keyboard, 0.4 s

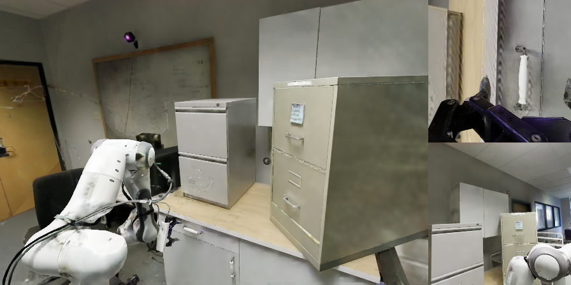R -223 762 1020, 69 40 60, -20 91 -37, 88. Camera 744, -1 24 97, 100 4 0

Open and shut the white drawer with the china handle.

esc
